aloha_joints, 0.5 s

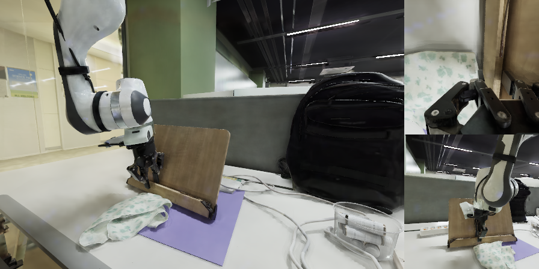R joints 9 23 -2 -142 -27 177 131, 499 79 58, 20 -3 -98, 97 -14 20, 36. Camera 84 -326 303, 89 45 -13, 45 -89 2
[0.151, 0.408, -0.040, -2.483, -0.469, 3.081, 2.292, 0.41]

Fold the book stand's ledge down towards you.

[0.058, 0.412, -0.037, -2.516, -0.483, 3.124, 2.206, 0.41]
